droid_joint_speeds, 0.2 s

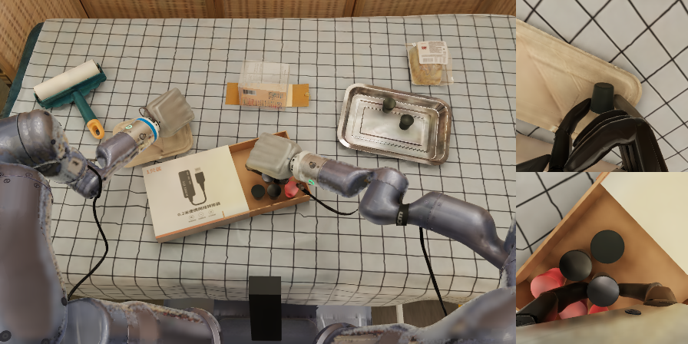R joints 37 -109 45 -79 -142 -6 -6, 363 12 26, -8 3 -100, 42 91 -1, 23, tips -1 97 112, -16 119 140, -25 79 102, -36 79 79, -53 78 71. L joints -64 -96 29 -57 53 58 36, 490 257 15, 0 0 -100, 73 -68 0, 23, tips 32 94 112, 60 115 132, 54 77 86, 61 79 67, 72 81 52. Camera -3 -1 860, 41 4 -91, 7 -100 -2

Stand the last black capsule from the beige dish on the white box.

[0.00, -0.02, 0.03, -0.02, -0.02, -0.04, -0.01, 0.62, -0.005, -0.010, 0.021, 0.000, 0.017, 0.005, 0.000, 0.000, 0.000, 0.000, 0.000, 0.000, 0.000, 0.000, 0.000, 0.00, 0.01, 0.00, -0.03, 0.00, 0.02, 0.02, 1.00, 0.000, 0.000, 0.000, 0.000, 0.000, 0.000, 0.000, 0.000, 0.000, 0.000, 0.000, 0.000, 0.000, 0.000, 0.000]
